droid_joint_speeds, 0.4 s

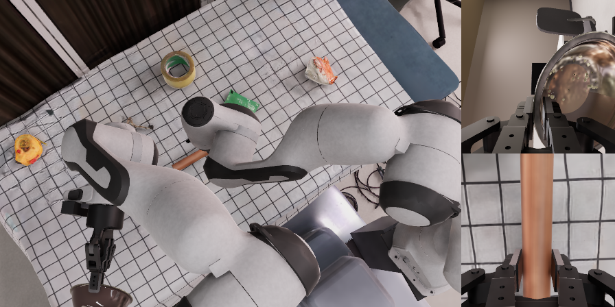R joints 31 36 10 -101 -10 135 88, 503 173 62, -1 -3 -100, -100 -6 1, 25. L joints -13 15 26 -121 50 62 -97, 281 520 337, -87 50 0, -1 0 -100, 8. Camera 227 242 1184, 20 -10 -97, -44 -90 0

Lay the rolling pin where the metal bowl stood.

[0.00, 0.07, 0.00, 0.03, -0.02, 0.03, 0.01, 1.00, 0.00, 0.00, 0.00, 0.00, 0.00, 0.00, 0.00, 1.00]
